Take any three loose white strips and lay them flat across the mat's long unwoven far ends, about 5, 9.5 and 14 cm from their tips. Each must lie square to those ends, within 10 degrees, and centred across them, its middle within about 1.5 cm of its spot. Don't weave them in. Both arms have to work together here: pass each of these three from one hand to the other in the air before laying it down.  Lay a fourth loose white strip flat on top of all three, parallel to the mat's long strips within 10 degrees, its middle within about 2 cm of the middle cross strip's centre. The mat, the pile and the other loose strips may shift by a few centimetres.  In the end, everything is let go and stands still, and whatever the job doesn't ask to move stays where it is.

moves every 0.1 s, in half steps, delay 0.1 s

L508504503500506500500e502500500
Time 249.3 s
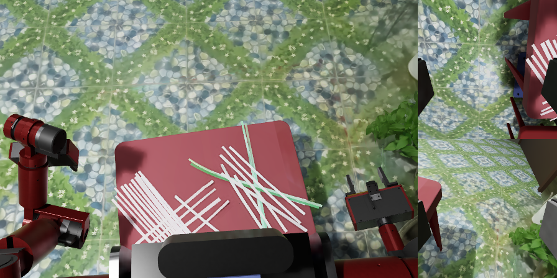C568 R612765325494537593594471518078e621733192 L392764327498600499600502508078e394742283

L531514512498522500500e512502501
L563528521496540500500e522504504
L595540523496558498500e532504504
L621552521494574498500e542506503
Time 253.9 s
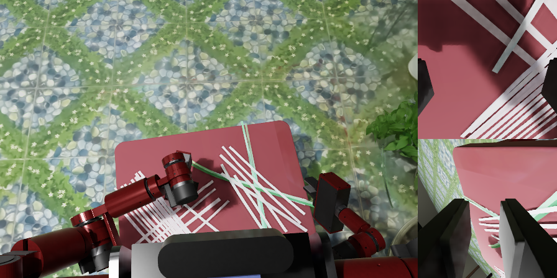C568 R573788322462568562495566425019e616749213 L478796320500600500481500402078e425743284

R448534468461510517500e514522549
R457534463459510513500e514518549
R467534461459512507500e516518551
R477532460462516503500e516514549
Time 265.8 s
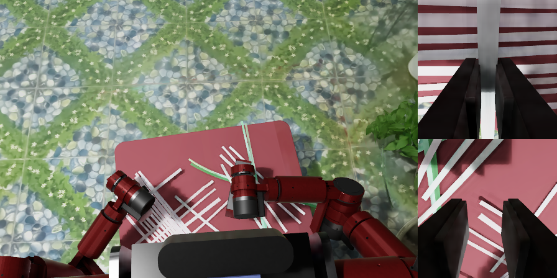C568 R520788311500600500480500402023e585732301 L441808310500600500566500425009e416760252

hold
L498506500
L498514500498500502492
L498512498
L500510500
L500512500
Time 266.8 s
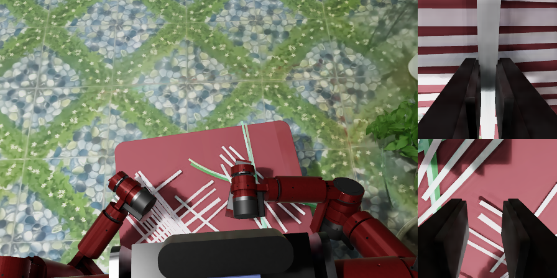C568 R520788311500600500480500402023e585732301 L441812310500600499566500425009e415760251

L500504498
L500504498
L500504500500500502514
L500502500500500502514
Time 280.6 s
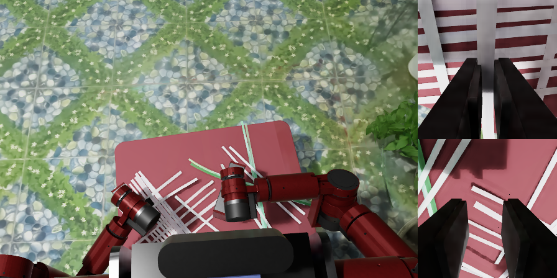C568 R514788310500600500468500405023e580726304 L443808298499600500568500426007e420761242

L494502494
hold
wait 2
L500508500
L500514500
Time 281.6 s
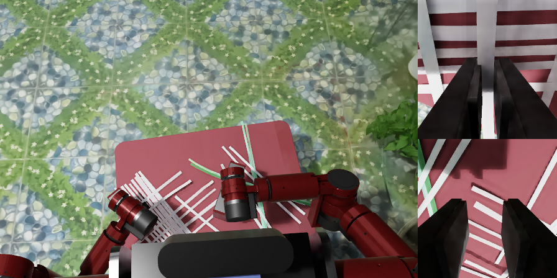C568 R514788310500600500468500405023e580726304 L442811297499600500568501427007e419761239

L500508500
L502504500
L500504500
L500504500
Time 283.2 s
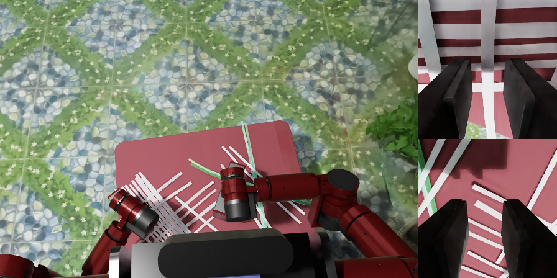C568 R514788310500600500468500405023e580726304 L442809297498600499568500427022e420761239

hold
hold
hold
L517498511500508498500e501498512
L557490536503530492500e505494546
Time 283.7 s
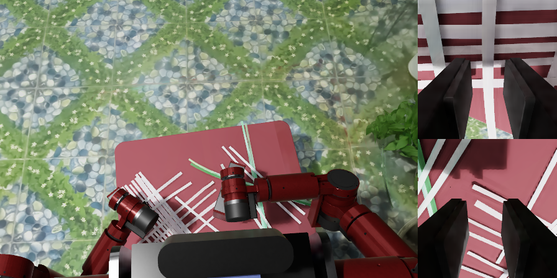C568 R514788310500600500468500405023e580726304 L443809298499600499566500425022e421760243

L600476564505556488500e510486587
L623464575507574490500e513472617
L621458573506580496500e516456632
L600458564506578502500e516442630
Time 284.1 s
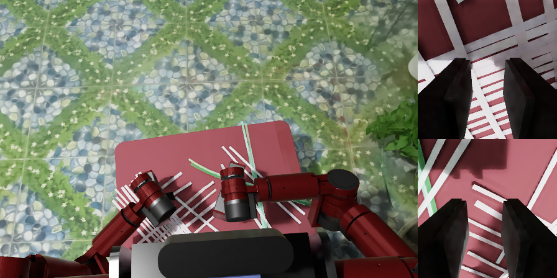C568 R514788310500600500468500405023e580726304 L468803311506600499520498402022e423755262

L570460553503566508500e516438613
L541468541503550510500e513442589
L520478528504528506500e506462553
L505492512502510504500e502484520
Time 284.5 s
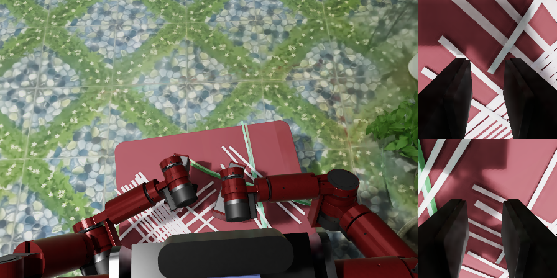C568 R514788310500600500468500405023e580726304 L479797319501600500482500402022e426745280

L500498504
hold
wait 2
R508506503e506504500
R531520508498506500500e532520500
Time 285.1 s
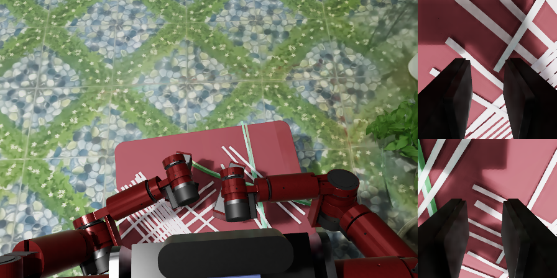C568 R514788310500600500468500405023e584728304 L479796319500600500481500402022e426744282

R563536513496514502500e564538497
R591550511494520504500e597552489
R618560507494524504500e620558475
R638562500496526500500e635556460
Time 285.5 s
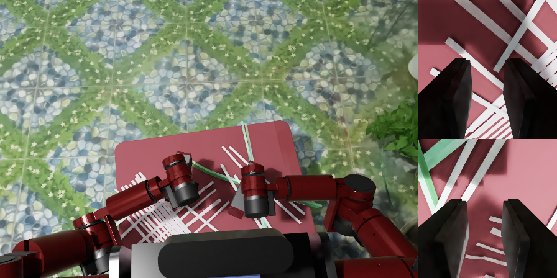C568 R532797312497600498456496410023e600736301 L479796319500600500481500402022e426744282

R655560492498528498500e642548446
R654548481500526498500e641534436
R648536475500524496500e629520431
R630524474500520494500e609506436
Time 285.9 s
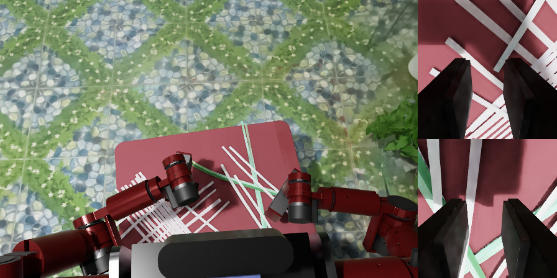C568 R563807310497600499440497420023e626743290 L479796319500600500481500402022e426744282

R602514476502514494500e582498450
R563506485502508496500e549496468
R527502494e519498487
R506502498
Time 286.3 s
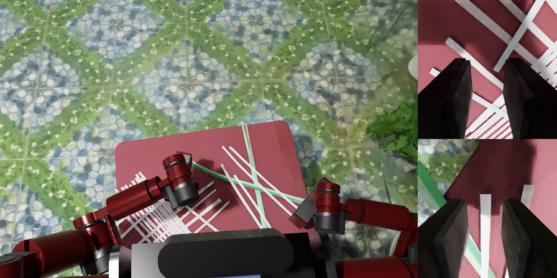C568 R577809307500600500434500425023e639743282 L479796319500600500481500402022e426744282

hold
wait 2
R500508500500502500494
R498516500500502500494
R498520500
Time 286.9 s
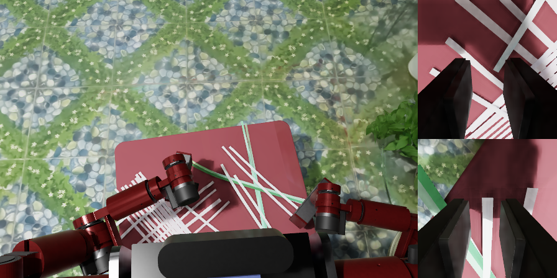C568 R577810307500600500434500425018e640744282 L479796319500600500481500402022e426744282

R498518500
R498512500
R500506498
R500504498
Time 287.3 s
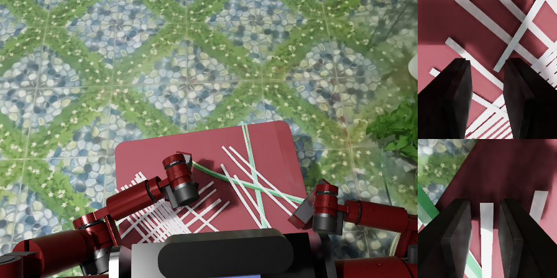C568 R577813307500600500433500425018e639744281 L479796319500600500481500402022e426744282

R500504500e493508489
R500506500e493510489
R498506498
hold
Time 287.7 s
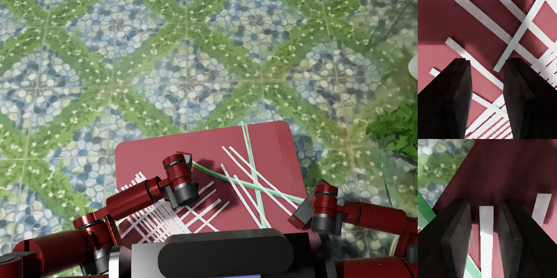C568 R577814307500600500433500425018e639745280 L479796319500600500481500402022e426744282

R498502500
hold
R500502500500500500482
R500502500500500500482
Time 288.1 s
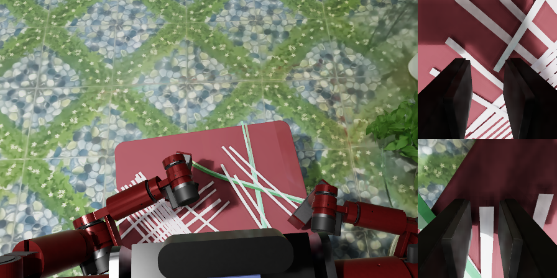C568 R576814306500600500434500425007e638745280 L479796319500600500481500402022e426744282

R500500498500500500494
R502498498500500500494
R500500500500500500494
R500500500
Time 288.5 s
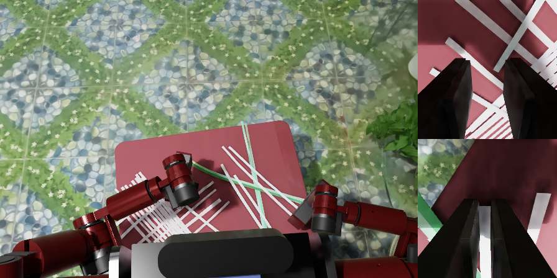C568 R577814307500600500434500425007e639745280 L479796319500600500481500402022e426744282

hold
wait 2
R500500500500500500514
R500500500500500500510
R500500500500498500486
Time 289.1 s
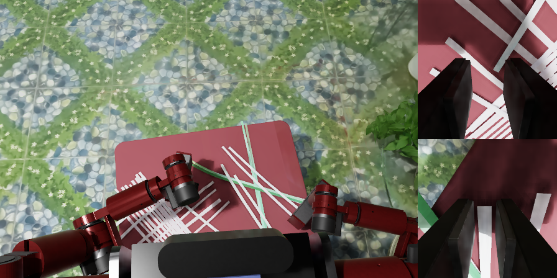C568 R577814307500600500434500425018e639745280 L479796319500600500481500402022e426744282

R500502500500498500482
R500492500500500500494
R500480500500500500494
R500474502500500500494
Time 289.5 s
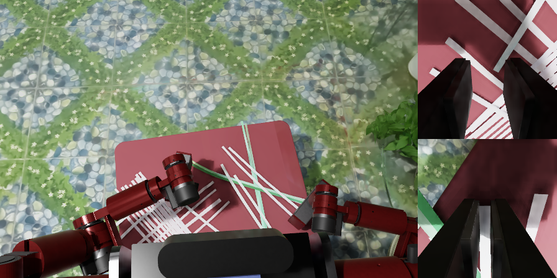C568 R577812306500600500434500425007e638745280 L479796319500600500481500402022e426744282

R500472502
R498478502e492506495
R496490502e493508491
R496498498
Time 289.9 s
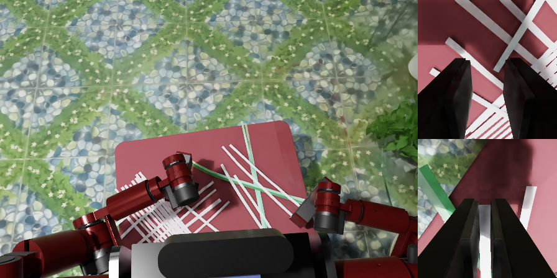C568 R577808307500600500434500425007e638745280 L479796319500600500481500402022e426744282

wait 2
R498500500
hold
R496500500500498500494
R494500502500496500494
R492500501
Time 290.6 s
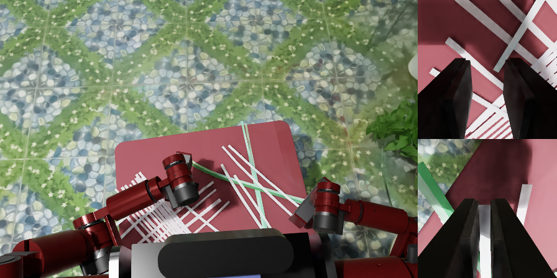C568 R576808307500600500435500424007e637746280 L479796319500600500481500402022e426744282

R490498501500496500494
R488498501500494500494e484508497
R486498501500494500494e482510495
R482498499500494500494
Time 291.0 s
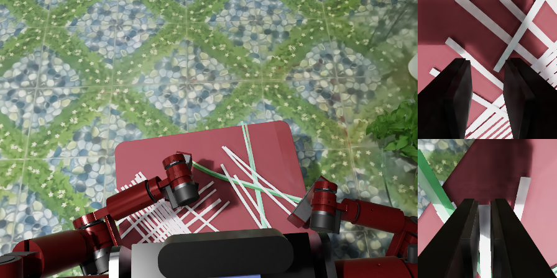C568 R574807307500600500438500422007e635746281 L479796319500600500481500402022e426744282

R482498503500492500494
R482498503500492502494
R482498503500492500494
R480498502500490500494
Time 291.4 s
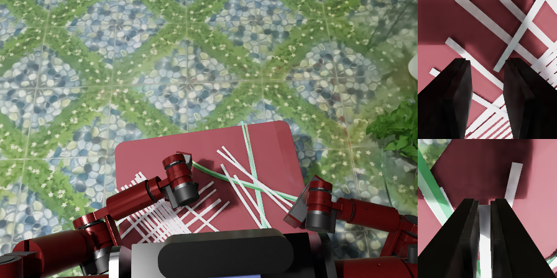C568 R570807307500600500442500418007e632747282 L479796319500600500481500402022e426744282

R476496502500490500494
R476496502500490500494
R476496504500490500494
R476498504500490500494e476504504
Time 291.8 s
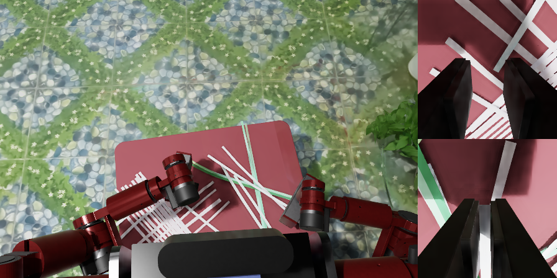C568 R566806308500600500449500414007e627747285 L479796319500600500481500402022e426744282

R474496504500488500494e476504504
R472496500500490502494
R472496502502490502494
R474498502500488500494
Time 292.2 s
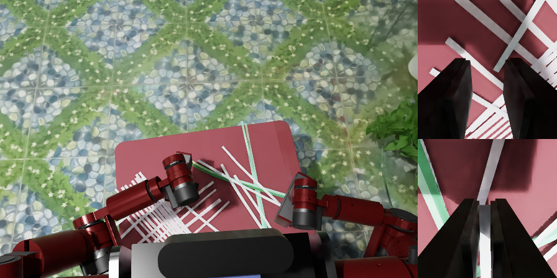C568 R560806308500600500456500410007e623747287 L479796319500600500481500402022e426744282

R474496504500488500494
R472496504500488500494
R472496504500488500494
R474496504500488500494
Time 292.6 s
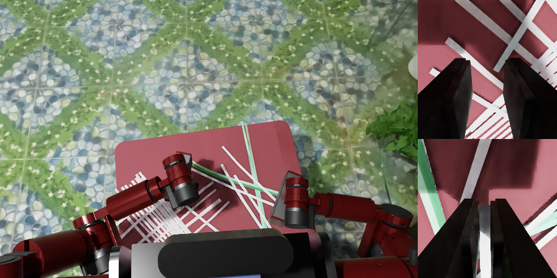C568 R555805309500600500464500407007e618746289 L479796319500600500481500402022e426744282

R474496502500490500494
R484498501
R486498503502494500494
R482498503500490500494
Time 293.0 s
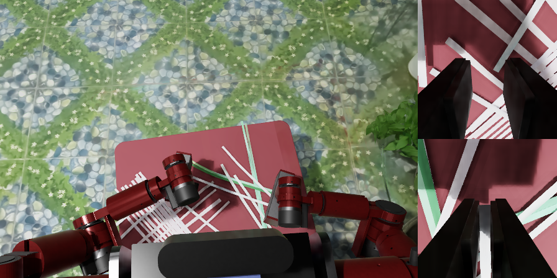C568 R551805309500600500470500405007e614746291 L479796319500600500481500402022e426744282

R486498501500494500494
R486496503500494500494
R484498501500492500494
R486498503
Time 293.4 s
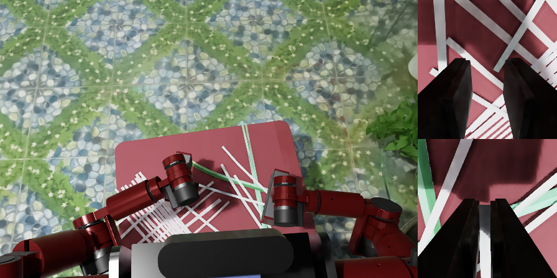C568 R548804309500600500475500403007e612745292 L479796319500600500481500402022e426744282

R488498501500496500494
R486498501500494500494
R486498501500494500494
R492498501
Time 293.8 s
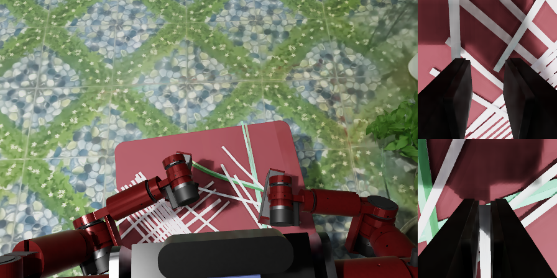C568 R545804310500600500479500402007e609744293 L479796319500600500481500402022e426744282

R492498501500496500494
R492498501
R492498501500496500494
R492500501
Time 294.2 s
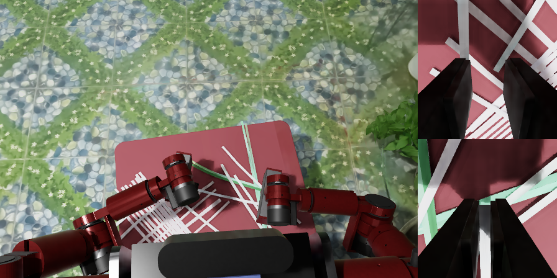C568 R544804310500600500481500402007e608744294 L479796319500600500481500402022e426744282

R494500500
R494498500502498500494
R494498502
R494500502500498500494
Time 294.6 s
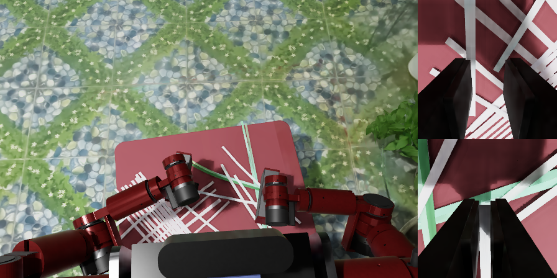C568 R542804310500600500482500402007e607743294 L479796319500600500481500402022e426744282

R494500500
R494498500500496500494
hold
R498500502
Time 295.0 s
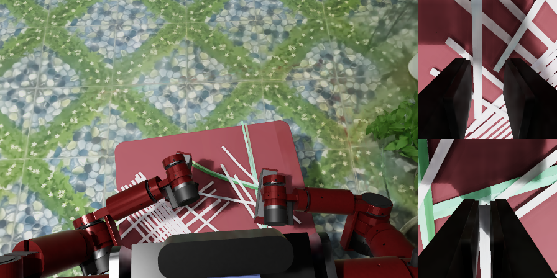C568 R542804310500600500484500401007e606743295 L479796319500600500481500402022e426744282

R496500502
R494498500500498500494
R494498500
hold
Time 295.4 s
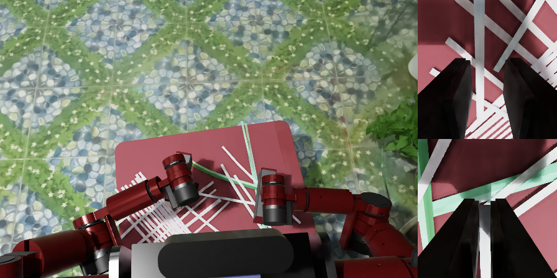C568 R541803310500600500485500401007e605743295 L479796319500600500481500402022e426744282

R496500502500498500494
R496500502
R496500500500498500494
hold
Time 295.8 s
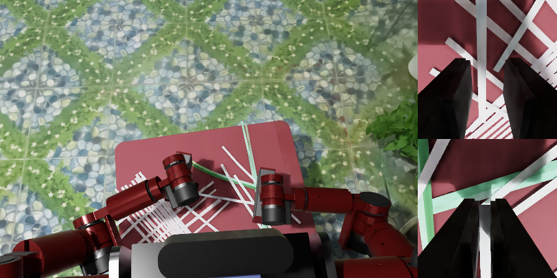C568 R540804310500600500486500401007e605743295 L479796319500600500481500402022e426744282

R496500502
R498500502
hold
hold
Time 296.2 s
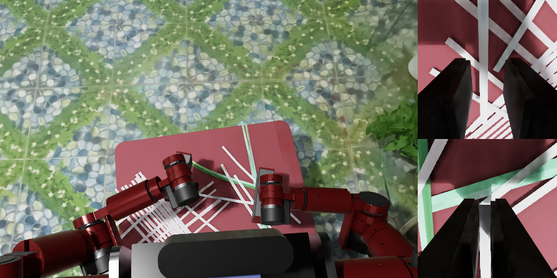C568 R540804310500600500486500401007e604742296 L479796319500600500481500402022e426744282

hold
R500488498
R498476496
R496472496
R496480498
R498480500
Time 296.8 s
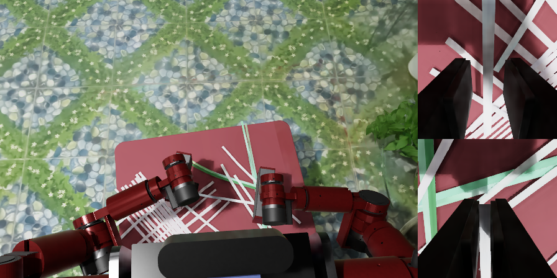C568 R540799310500600500486500401007e604742296 L479796319500600500481500402022e426744282

R500474500
R498476500
R498488500
R498496502
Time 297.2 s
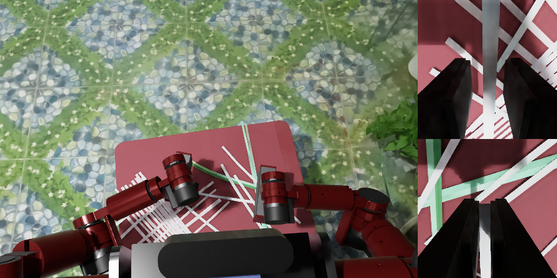C568 R540795309500600500487500401007e603741297 L479796319500600500481500402022e426744282

hold
hold
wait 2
L500500500500500500478
L500500500500500500478
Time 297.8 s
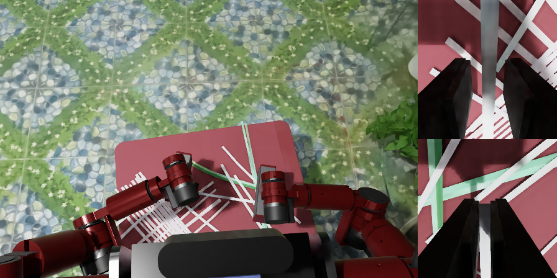C568 R539795310500600500486500401007e603741298 L479796319500600500481500402006e426744282

L500500500500500500494
L500500500500498500494
L500500500500498500494
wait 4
R500500500500498500516
R500500500500498500516
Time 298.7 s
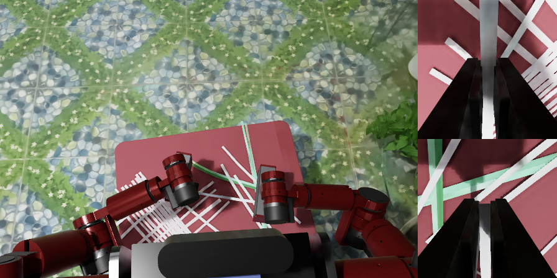C568 R539794310500600500487500401015e603741298 L479796319500600500482500402006e426744282

R500500500500500500507
hold
hold
hold
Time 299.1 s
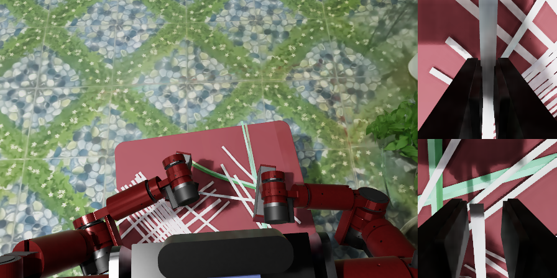C568 R539794310500600500487500401022e603740298 L478796319500600500482500402006e426744282

R500488500
R500476500
R498482500
R498482500
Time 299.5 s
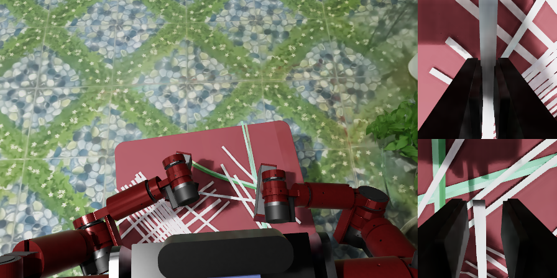C568 R540791310500600500487500401022e602740299 L478796319500600500482500402006e426744282

R500476500
R498474500
R498484500
R498496502
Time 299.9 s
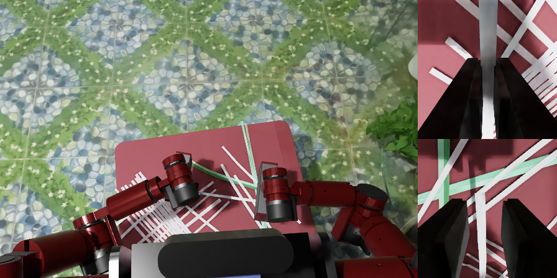C568 R539787309500600500487500401022e602739299 L478796319500600500482500402006e426744282

hold
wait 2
L496500500500496496494e496506494
L484504501499484492494e492522473
L456510503497468488494e488538447
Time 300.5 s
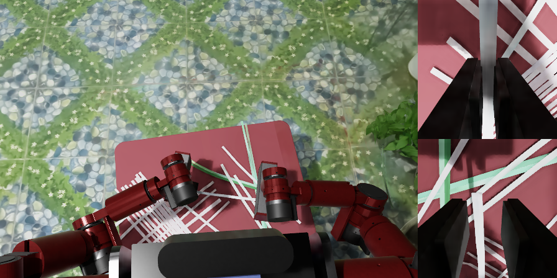C568 R539787310500600500487500401022e602739300 L477796320503600500487501401006e425747277

L422518498497452486494e482550422
L380532489497438490494e477554404
L344542470494432498494e478548394
L320546446493430508494e480538390
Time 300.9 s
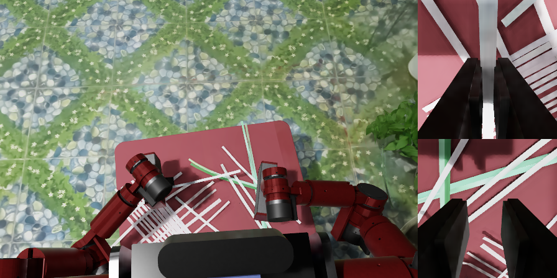C568 R539787310500600500487500401022e602739300 L452802319509600502530499405006e421755261

L321542428493436514494e484528398
L353530427493450516494e488516421
L408516447493468512494e492508451
L466506477498488504494e497502484
